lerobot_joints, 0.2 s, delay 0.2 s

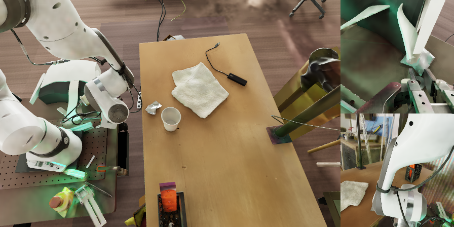R joints 48 17 -14 -163 89 133 1, 151 238 15, -39 56 -73, 82 58 1, 18. Camera 448 -244 825, 2 45 -89, 100 -6 -1
{"j1.pos": 47.9, "j2.pos": 16.9, "j3.pos": -14.2, "j4.pos": -162.5, "j5.pos": 89.0, "j6.pos": 133.1, "j7.pos": 1.2, "grip.pos": 21}

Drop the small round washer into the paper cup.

{"j1.pos": 45.0, "j2.pos": -3.7, "j3.pos": -25.0, "j4.pos": -167.9, "j5.pos": 58.6, "j6.pos": 133.5, "j7.pos": 22.5, "grip.pos": 0}
